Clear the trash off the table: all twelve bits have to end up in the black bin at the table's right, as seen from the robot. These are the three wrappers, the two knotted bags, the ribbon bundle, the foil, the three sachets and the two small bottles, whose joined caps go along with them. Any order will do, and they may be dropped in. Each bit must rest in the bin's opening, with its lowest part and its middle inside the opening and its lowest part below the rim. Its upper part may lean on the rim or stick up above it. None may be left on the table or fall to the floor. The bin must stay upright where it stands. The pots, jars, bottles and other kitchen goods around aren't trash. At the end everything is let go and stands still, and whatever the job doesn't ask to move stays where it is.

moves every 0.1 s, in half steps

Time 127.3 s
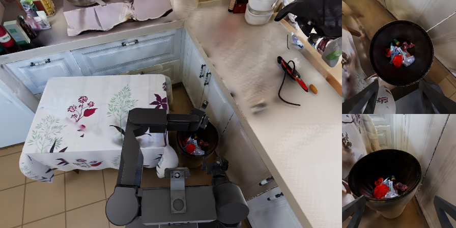C558 R563784352494534594600499506099e580785232 L541753392515594530589500454059e464692363

hold
hold
hold
hold
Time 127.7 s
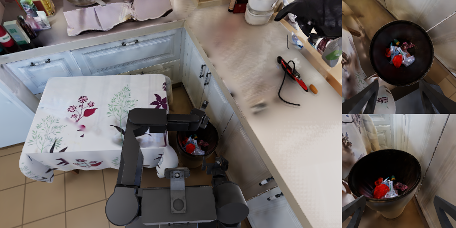C558 R563784352494534594600499506099e580785232 L541753392515594530589500454059e464692363

hold
hold
hold
hold
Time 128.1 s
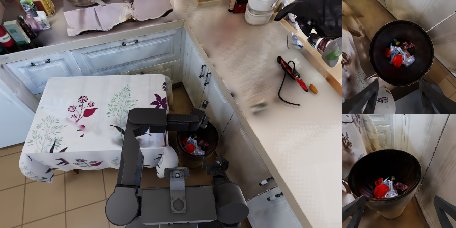C558 R563784352494534594600499506099e580785232 L541753392515594530589500454059e464692363

done
